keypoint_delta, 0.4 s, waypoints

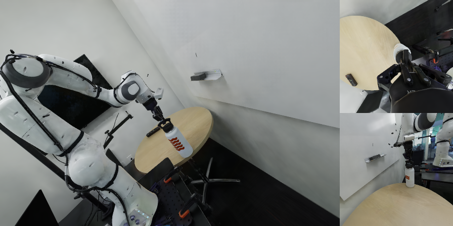R -285 374 866, 0 100 -1, -4 -1 -100, 17. Camera 654, -23 36 90, 84 54 0

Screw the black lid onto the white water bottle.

R500508500505500484495501520
